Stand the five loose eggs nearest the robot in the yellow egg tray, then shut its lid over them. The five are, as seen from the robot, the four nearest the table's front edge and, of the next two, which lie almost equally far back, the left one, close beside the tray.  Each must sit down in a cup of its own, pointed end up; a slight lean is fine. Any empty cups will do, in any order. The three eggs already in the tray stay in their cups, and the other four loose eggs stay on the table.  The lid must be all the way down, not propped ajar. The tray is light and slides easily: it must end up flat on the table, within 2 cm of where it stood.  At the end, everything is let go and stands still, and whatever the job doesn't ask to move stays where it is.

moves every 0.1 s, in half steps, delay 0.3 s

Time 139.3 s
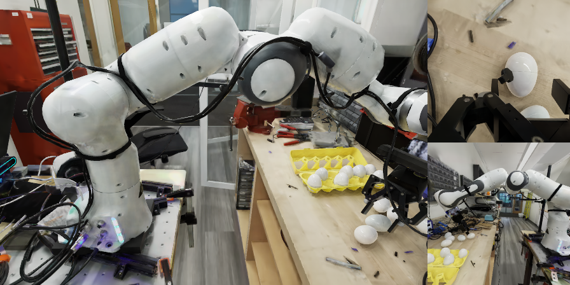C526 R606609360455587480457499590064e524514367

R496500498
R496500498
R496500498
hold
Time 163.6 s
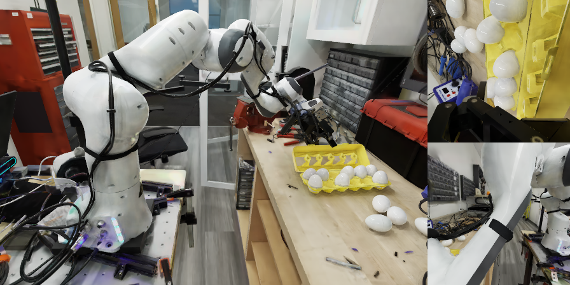C526 R614603441542559431494578563088e503510418

R495462471518498506500
R493464467518498506500
R493466463518498506500
R494470461518498506500
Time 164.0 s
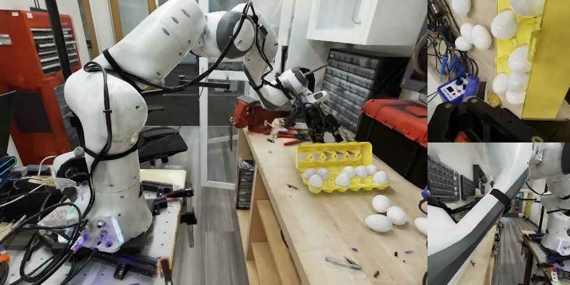C526 R615596437542563435494574567088e502501413

R494474457518498506500
R494478455517498508500
R495486451517498508500
R497492449517498508500
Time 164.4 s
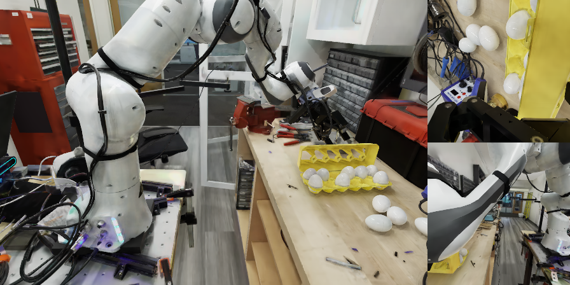C526 R616590429542568440493568573088e501491407

R499500446518496506500
R499504444518496506500
R499512442516494505500
R501518442516494505500
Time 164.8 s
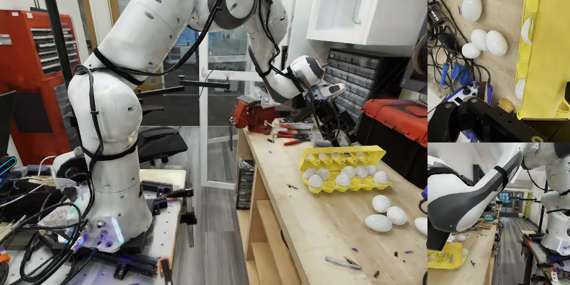C526 R617589420540573445494562578088e500485400

R503524446516494505500
R505528450514494505500
R506532456514494505500
R507532465512494503500
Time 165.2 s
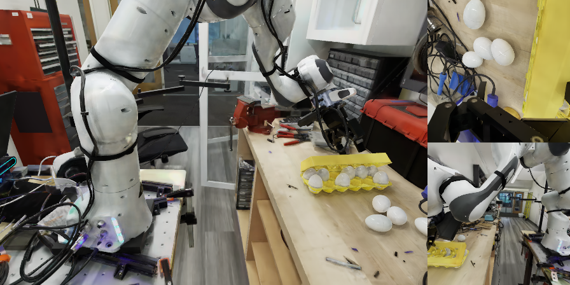C526 R617592411540577450493557582088e500482395

R506524478510494503500
R507520487508494503500
R509516493506494503500
R511514495504494502500
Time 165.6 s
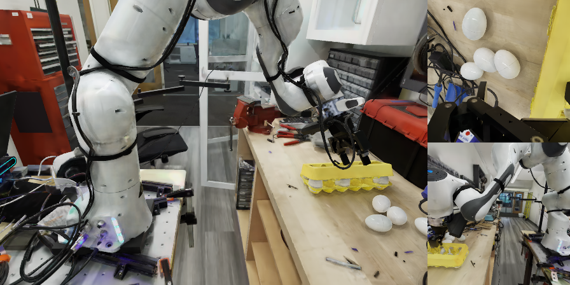C526 R617598403538581455492551586088e502481391

R513512495504494502500
R512514497504494502500
R514516497502494500500
R514518499
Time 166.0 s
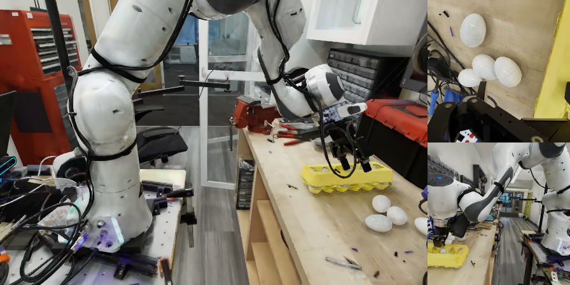C526 R616600401538582457492549587088e502481389

R516518501
R518514504
R520512506
R521510508
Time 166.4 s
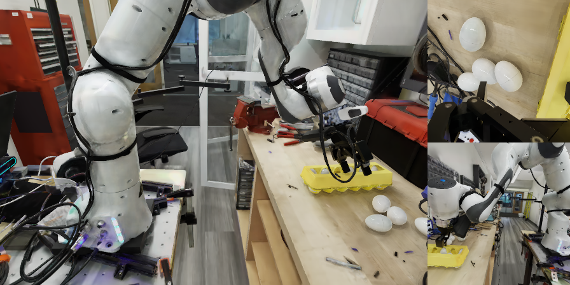C526 R616602399538583458492548587088e502481389

R521510508
R521510508
R520508506
R516508505
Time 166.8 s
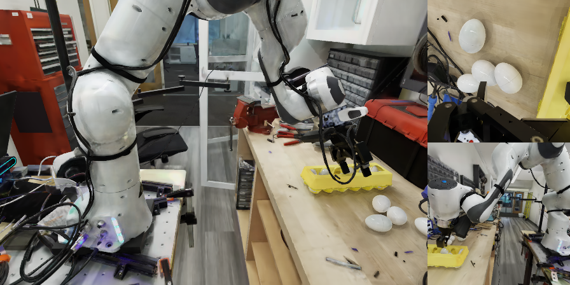C526 R616602399538583458492548587088e502481389

R512510503
R506510503
R502510502
R498510502
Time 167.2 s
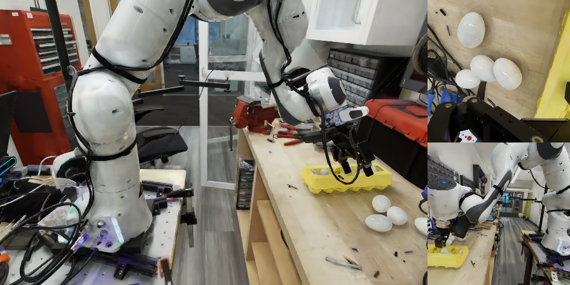C526 R618602400539582459490549587088e503482389

R496510502
R496510502
R494490503
R491470505
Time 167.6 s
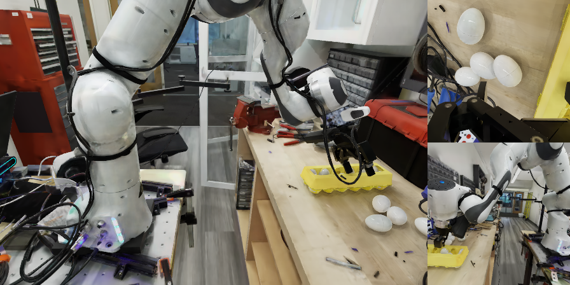C526 R619602400540582459490549587088e503482389

R487434509
R483396510
R475370508
R467358507500504504500
R464392503499506506500
R460432498501506506500
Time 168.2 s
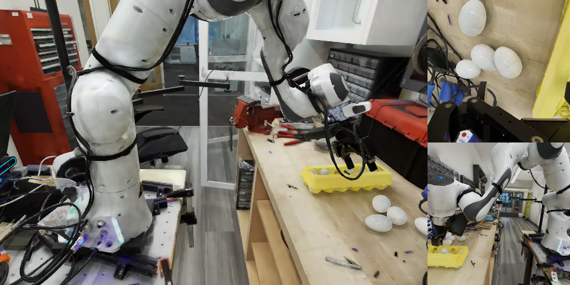C526 R621594402542581459489549587088e502480388

R460466494501506506500
R461484492501504508500
R461488492501504508500
R463486492501504506500
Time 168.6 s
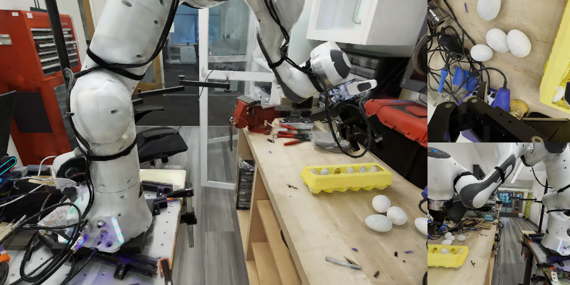C526 R621583403542581459489549586088e497475387

R468482495
R476482496
R484488497
R492494497
